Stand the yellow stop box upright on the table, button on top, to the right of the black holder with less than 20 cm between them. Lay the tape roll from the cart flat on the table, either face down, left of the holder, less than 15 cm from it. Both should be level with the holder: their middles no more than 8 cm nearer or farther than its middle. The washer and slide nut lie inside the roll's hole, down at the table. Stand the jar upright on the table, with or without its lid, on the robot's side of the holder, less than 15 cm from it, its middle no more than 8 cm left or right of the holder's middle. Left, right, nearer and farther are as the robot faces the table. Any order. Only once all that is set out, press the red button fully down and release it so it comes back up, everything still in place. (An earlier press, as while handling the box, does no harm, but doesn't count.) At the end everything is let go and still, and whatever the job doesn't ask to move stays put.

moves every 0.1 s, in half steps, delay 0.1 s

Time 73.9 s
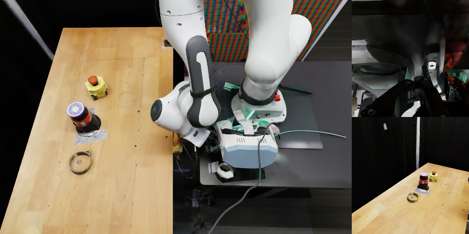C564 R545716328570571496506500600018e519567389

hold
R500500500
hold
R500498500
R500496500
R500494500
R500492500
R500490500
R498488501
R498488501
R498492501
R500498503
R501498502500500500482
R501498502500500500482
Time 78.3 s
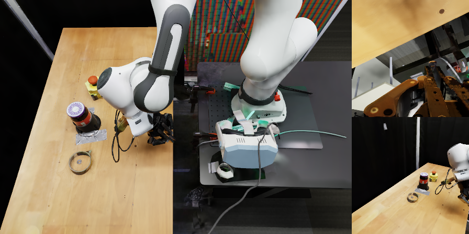C564 R493696323550585481552489585009e530559389

R416488479515534514491
R412488480515534514491
R409486479515536514491
R414486480515532514491
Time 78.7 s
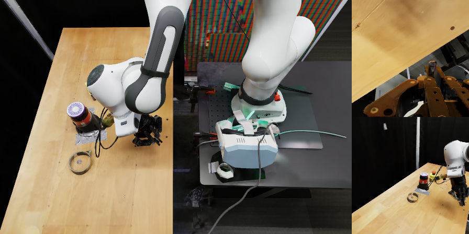C564 R480696320540589479566488574009e528559386

R412486480515534514491
R407486481516534516491
R414488483515532514491
R410488484516532516491
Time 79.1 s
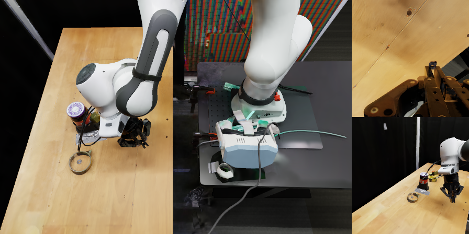C564 R469695317532592478578488562009e526560383

R404488483519534516491
R411490483516530516491
R409490479515532514491
R405492477513534515491
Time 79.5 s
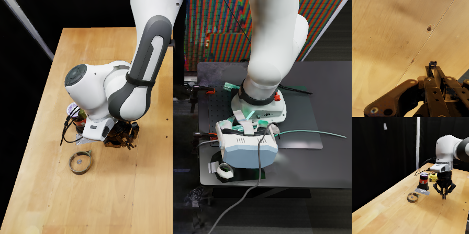C564 R455694316520596482589490545009e523561378

R410494478512532513491
R406496476512532513491e471520459
R401498472512534513491
R409498472512532513491
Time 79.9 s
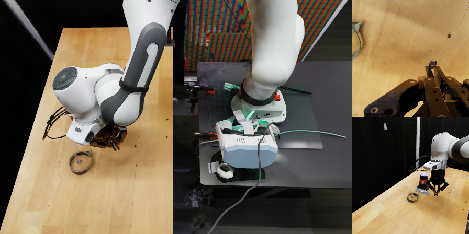C564 R443693314511598486596494529009e520563374

R405502470509528513491
R402506470508526511491
R401508472507522510491
R399516472505516506491
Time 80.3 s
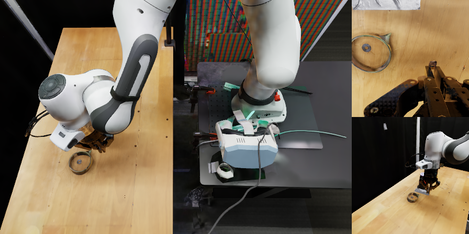C564 R432693312504599490599498516009e516566369

R397522470502508503491
R397526470
R414524473
R426542477
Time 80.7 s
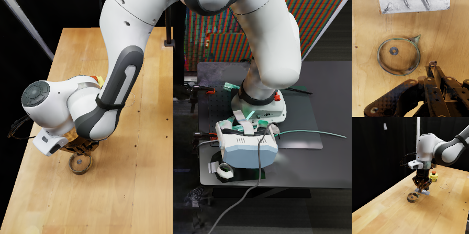C564 R417696309500600491599501512009e509575366

R440554479
R454550481
R468542483
R479530485
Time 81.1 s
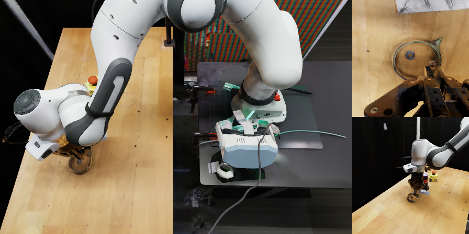C564 R411703308500600491599501511009e503582365

R485518489
R487510489
R489506491
R490506490
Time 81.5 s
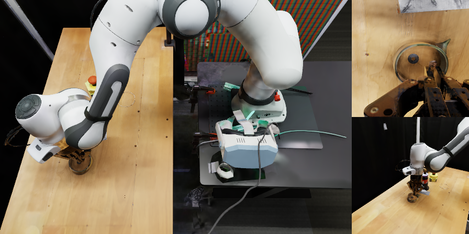C564 R410708308501600491599500511009e501586364

R491514491
R494520492
R493518493
R491516491
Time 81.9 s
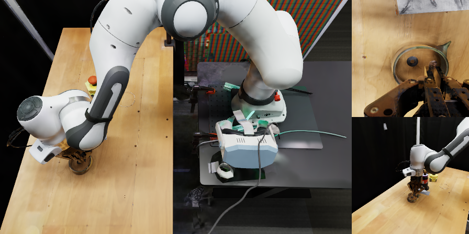C564 R411710308502600491599499511009e501587364

R489514491
R487514489
R489516488
R490516490
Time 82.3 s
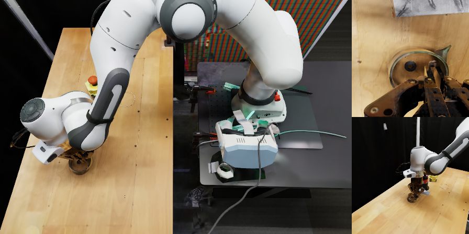C564 R412712309502600492599499512009e500588364

R489512488
R489506488
R487502489
R486498488
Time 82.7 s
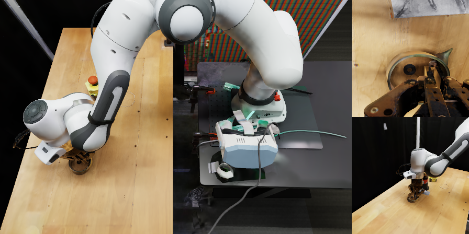C564 R412715309503600491599498512009e500589364

R486498488
R488496487
R489498488
R493500493
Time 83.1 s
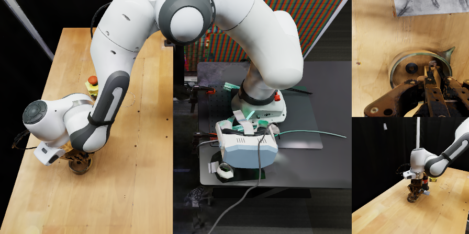C564 R411714308501600492599500512009e499590364

R495500496
hold
hold
hold
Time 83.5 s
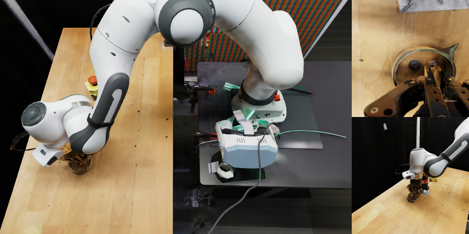C564 R410714307501600492599500512009e499590363

hold
hold
R503500500500500500514
R503500500500500500508
R503500500500500500507
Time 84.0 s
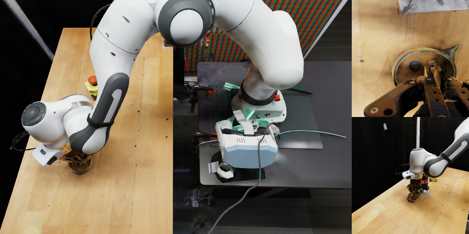C564 R410714307501600492599500511013e499590363

hold
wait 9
R501470502
R501442502
R501396504502500499540
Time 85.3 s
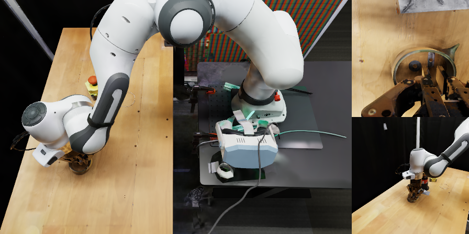C564 R410714307500600492599501511016e500588363

R505358506503500498540
R512334516508502497540
R518324524511502495540
R522334544513502493540
